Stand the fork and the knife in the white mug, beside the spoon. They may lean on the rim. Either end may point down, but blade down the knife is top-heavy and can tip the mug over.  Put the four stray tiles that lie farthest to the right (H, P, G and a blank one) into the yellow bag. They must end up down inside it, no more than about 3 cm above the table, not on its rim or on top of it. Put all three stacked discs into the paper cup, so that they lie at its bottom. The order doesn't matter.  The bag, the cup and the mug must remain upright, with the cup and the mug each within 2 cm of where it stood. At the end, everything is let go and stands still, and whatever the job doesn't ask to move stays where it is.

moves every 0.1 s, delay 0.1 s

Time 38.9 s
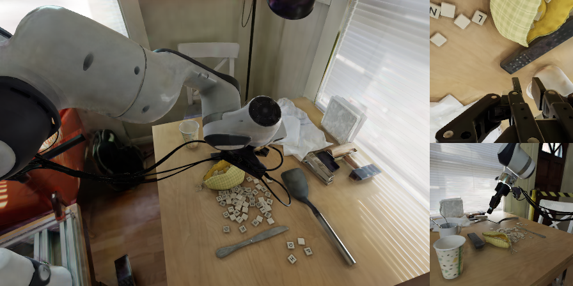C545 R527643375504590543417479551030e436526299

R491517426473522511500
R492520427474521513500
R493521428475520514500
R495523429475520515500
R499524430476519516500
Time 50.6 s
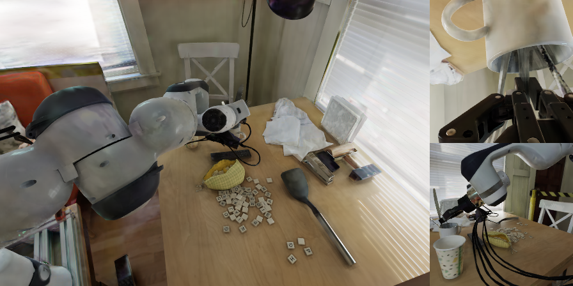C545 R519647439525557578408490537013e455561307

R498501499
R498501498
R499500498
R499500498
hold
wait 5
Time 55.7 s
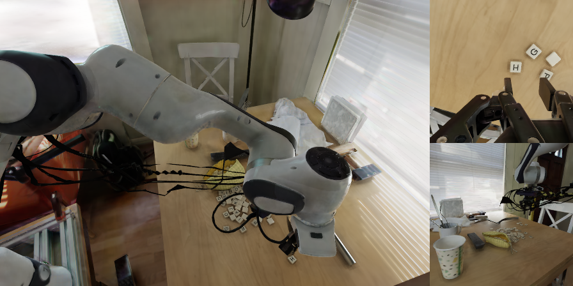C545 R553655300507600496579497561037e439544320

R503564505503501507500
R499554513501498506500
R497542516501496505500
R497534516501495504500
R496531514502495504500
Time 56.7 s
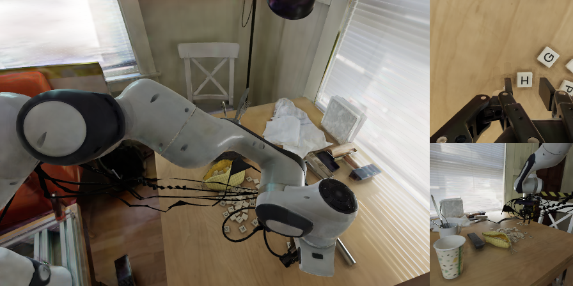C545 R554672299500600498582501557037e447555317

R501496501
R500494502
R499495501
R497497500
R497497499
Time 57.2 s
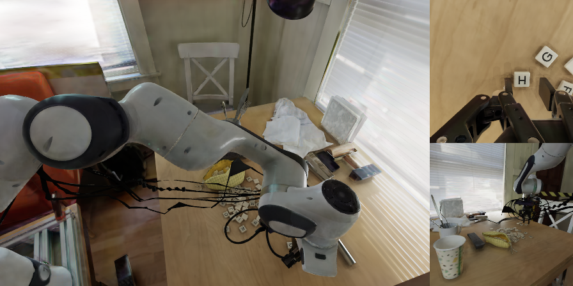C545 R556673300500600498581501559037e448557316

R497497499
R497497499
R497497499
R497498499
R496499499
R496499499
R497500500
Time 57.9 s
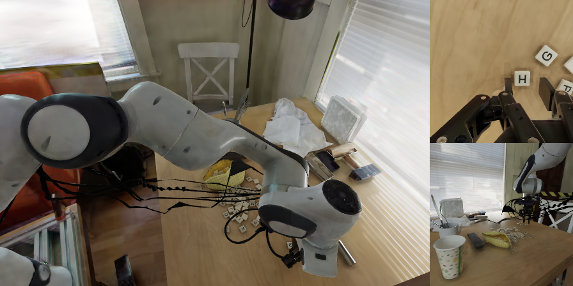C545 R555672299499600499581501558037e448556316

R498500501
hold
hold
hold
hold
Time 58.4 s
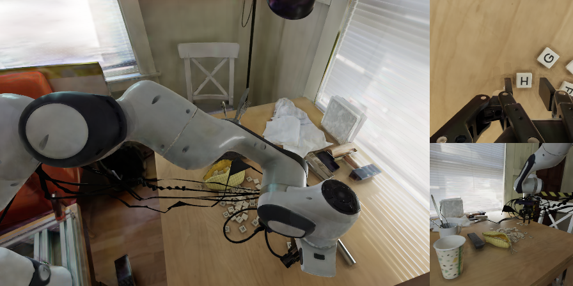C545 R554672300499600499581502558037e448556316

R501500498
R501500498
R501500498
R501504500500499499500
R500508501
R500512502500498499500
R501515504500497499500
R502514504
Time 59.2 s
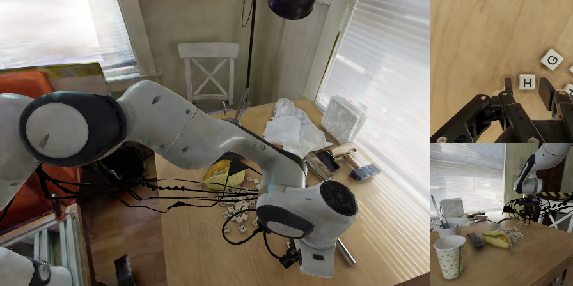C545 R554673299498600499581502559037e448556317

R504511503
R505509501
R505508501
R505508501
R505508501
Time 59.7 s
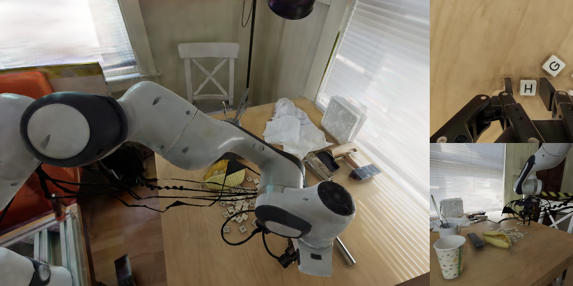C545 R553674300498600499580502561037e448556317

R505508500500500498463
R504507500500500499463
R503505500500500499466
R503502500501500500477
R502502500500500500483
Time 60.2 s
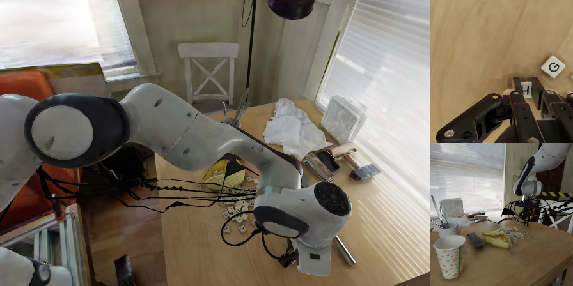C545 R554676301500600498579501561017e448557317

R502501500500500500483
R502501500500500500483
R502501500
R502501500
R502501500
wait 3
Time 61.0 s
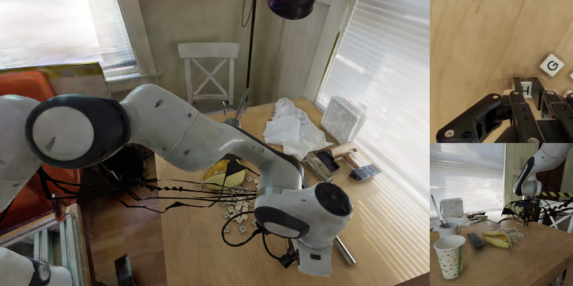C545 R554676300500600499579501561017e448557317

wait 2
R499501500
R498502500
R498501500
R498501500
R496487503
R495472505
R485464519
R474456533
R455457554
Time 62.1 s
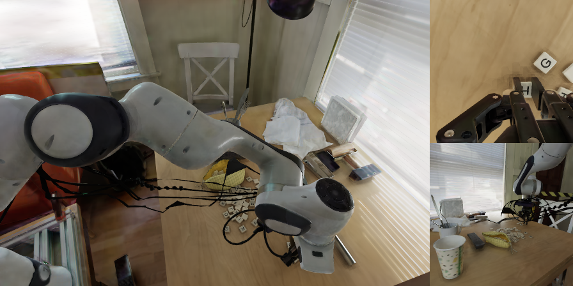C545 R555673302502600498579500562017e446556318

R439462567501502503490
R429467573500502503490e443444522
R425470572500503503490e442445517
R426471569500503502490
R427472567500503501490
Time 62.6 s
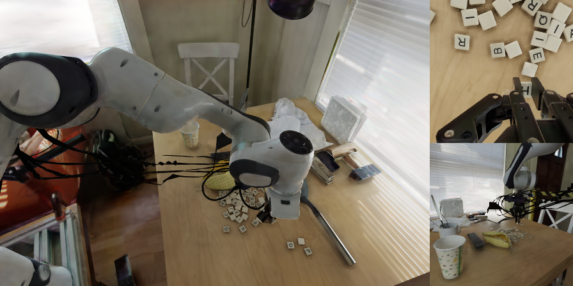C545 R540664330501600498578500562017e432546328

R428475566
R429477565
R430480564e453465499
R431482563e457469497
R438486557
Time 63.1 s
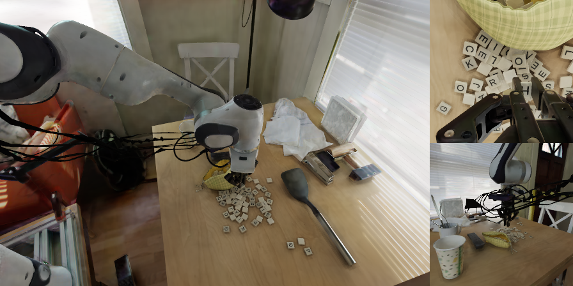C545 R516660362501600498578501562017e415537335

R443490551
R458503533
R470515517
R482526502
R491533494
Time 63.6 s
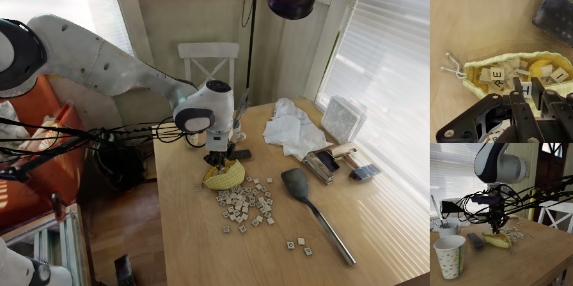C545 R501663378500600498578501562017e407536338

R495524493
R497513494
R497502498
R497497499
R497497499
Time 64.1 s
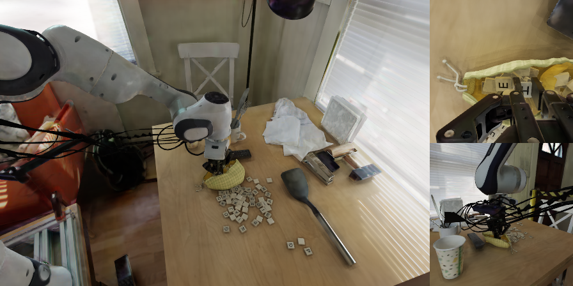C545 R501670377500600497579501561017e408539339

R496497499
R496498499
R495498499
R495497499
R495497499
R496497499
R497498500
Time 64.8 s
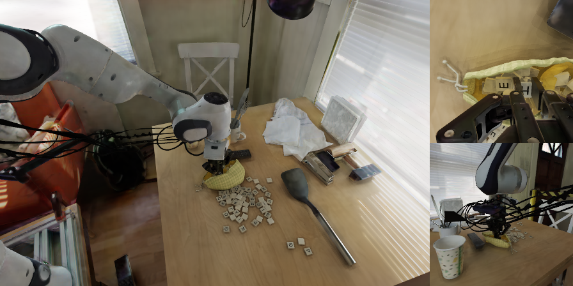C545 R500670376500600498580501560017e408539339

R498498500
hold
hold
hold
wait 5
R501499500500500500514
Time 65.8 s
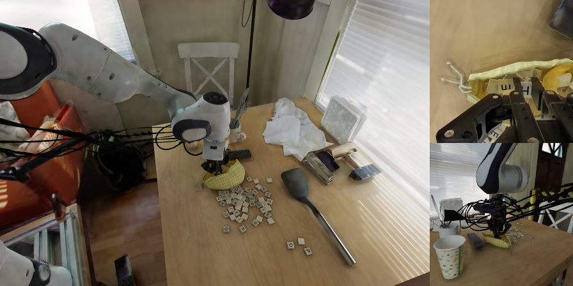C545 R500669376500600499580501560017e408538338

R501499500500500500510
R502485500500500500510
R502471500
R506461495500498500500
R506456490499497501500
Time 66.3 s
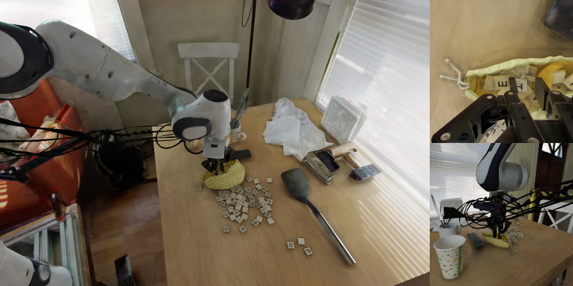C545 R502665377502600500579499561027e408536337

R514467475499492502500
R521479462499487502500
R533492446498481502500
R542500435498476503500
R547503431498474503510e540502477
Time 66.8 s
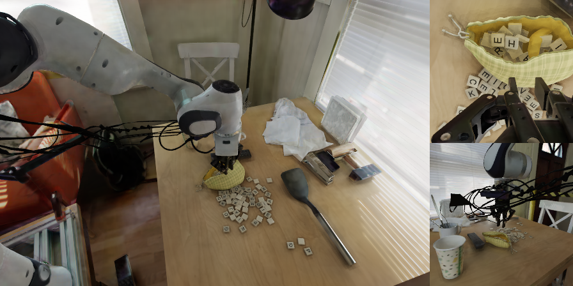C545 R511656366503600499571498571027e412531331

R549505433499473503510e544505476
R550506438500472503507
R552507442500472502500
R553510443500471502500
R554515443499471502500
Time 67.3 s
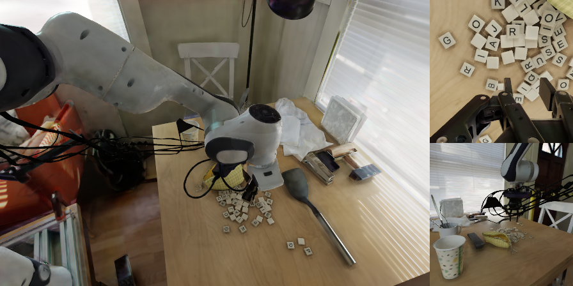C545 R532656337503600500542499591038e428533321

R555521441498471502500
R556525440497471503500
R551530447497474503500
R545532455497477503500e545544477
R533540472497483503500e537543484
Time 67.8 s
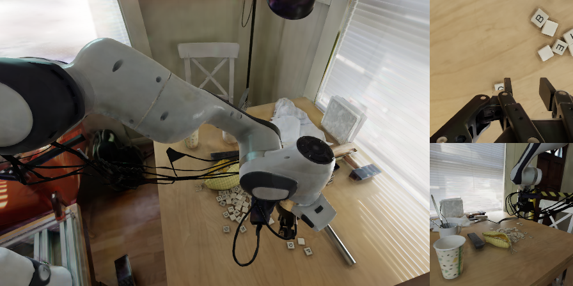C545 R549660316503600501514499599038e441540313

R522547485498488503500
R512539496498492503500
R507530501498494502500
R505520502498496502500
R504513502498497501500
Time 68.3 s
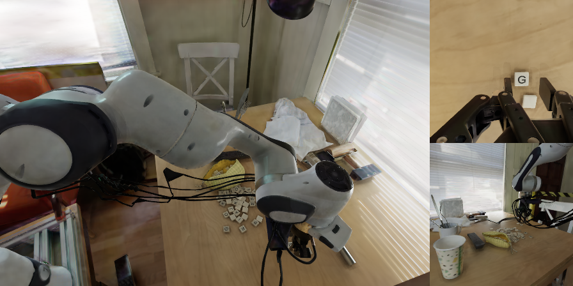C545 R555669310502600501503499600038e449548308

R504511500498498501500
R502512499498498501500
R501512498498498502500
R500510498
R500505498
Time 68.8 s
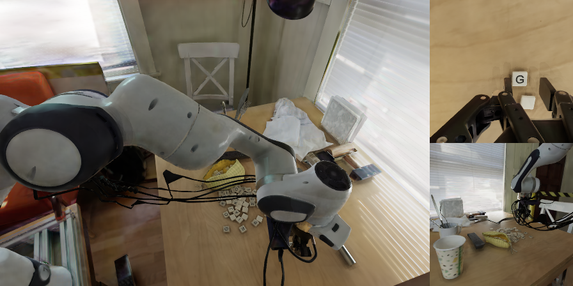C545 R556671310502600500501500600038e450550309

hold
R500497499
R499496499
R499497499
R498498500
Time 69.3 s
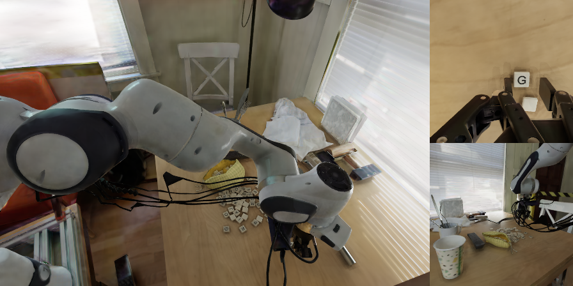C545 R557672310501600499500501600038e451552309

R498499500
R498499500
R498499500
R498499500
R498499500
R498499500
R498499500
R498499500
R498499500
R498499501
R498499501
R497503500
R497507500
R497510499
R498512500
R500510501
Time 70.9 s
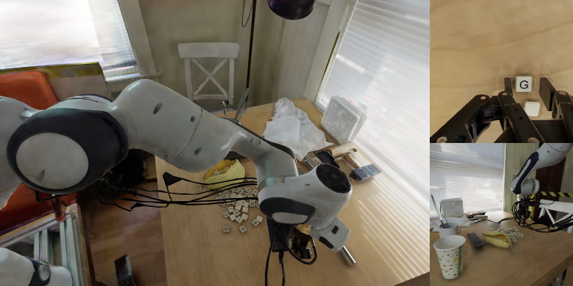C545 R555674309499600498501502600038e450552309

R502508502
R504507502
R505506502
R506506502
R506505502
R506505502501501497463
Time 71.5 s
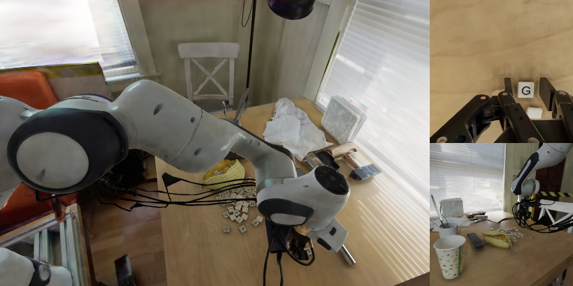C545 R554674309499600498501502600038e450552309

R505505502501501498463
R503505502501501499466
R502503501501501499477
R502502501501501500483
R501502501501500500483
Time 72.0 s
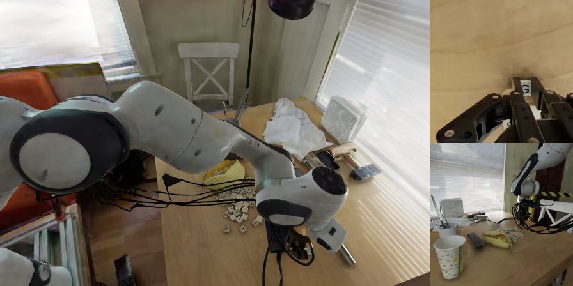C545 R555675309501600498501502600017e450552309

R501502500501500500483
R501502500
R501502500
R501502500
R501502500
R501502500
R500502500
R500502500
R500502500
R500502500
R500502500
R500502500
R500502500
R499488503500504500490
R497474505500508500490
R488465518500514500490
R479458531500517501490
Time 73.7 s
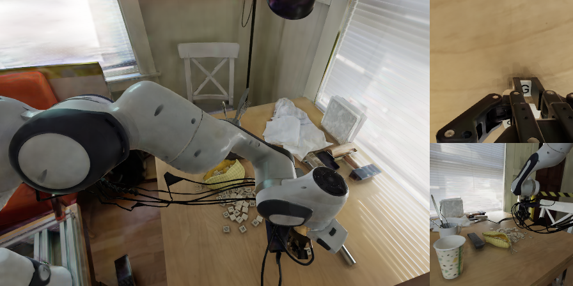C545 R556674310502600499505501600017e450551310

R462459550500521501490
R448464562500523503490
R438469569500525503490
R435472570499526503490
R435474567499526502490
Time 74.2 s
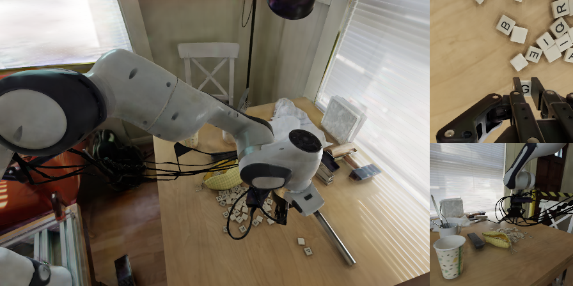C545 R546665332502600500528500596017e440544318

R437475565500527502490e455467516
R439477564500527501490e458470512
R441478562500527501490
R443480562499526501490
R443482563498526500490
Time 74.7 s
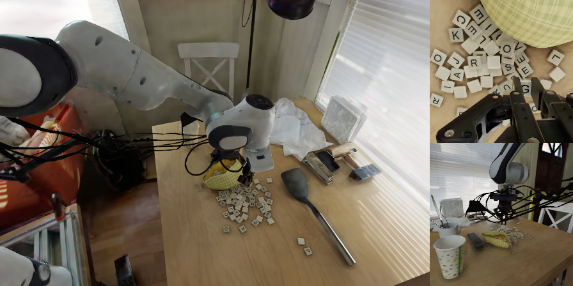C545 R523660364500600500559500581017e424537328

R450487554498523500490
R456492545498521500490
R471505526498516500490
R483516511498512500490
R494527500498508500490
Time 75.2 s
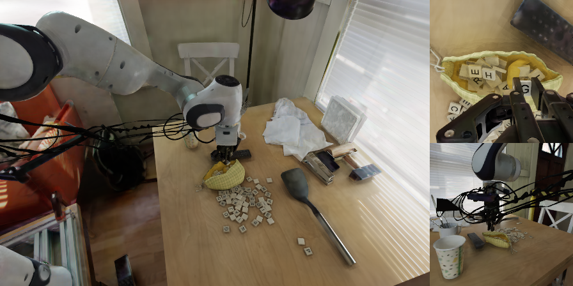C545 R507660384500600500575500567017e416537334

R499535496498505500490
R501526497499504500490
R501514499499503500490
R502502501
R501496503e504497496
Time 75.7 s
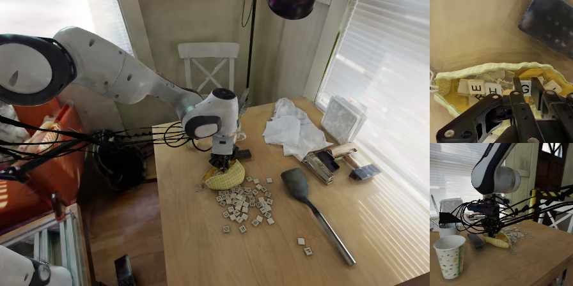C545 R506670382500600498576501564017e416541336

R501496502
R501496502
R501496500
R500496499
R498496499
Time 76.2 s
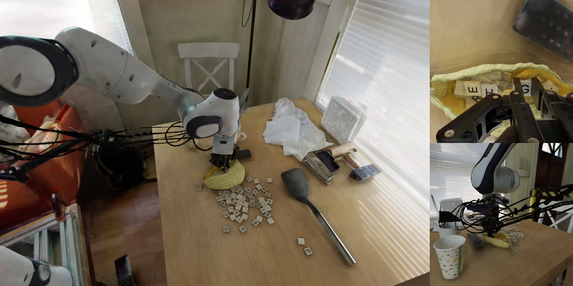C545 R507670383500600499578500563017e417541336

R498496499
R497496499
R497497499
R497498499
R497499498
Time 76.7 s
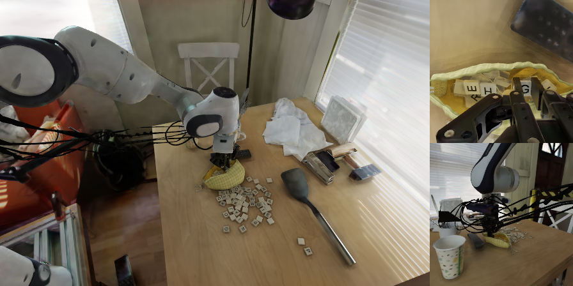C545 R507669383501600498578500563017e417541336

R497499498
R497500498
R498500499
hold
hold
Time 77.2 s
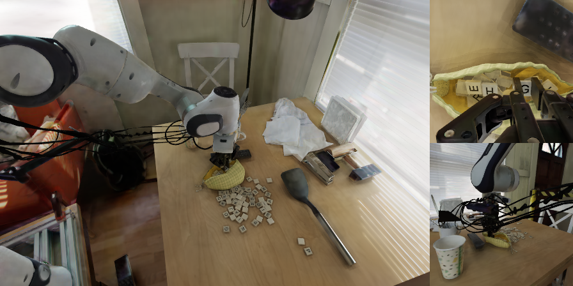C545 R507669383500600498578501563017e417540336

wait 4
R500499500500500500514
R500499500500500500510
R500484500500500500510
R500468499
R505460492
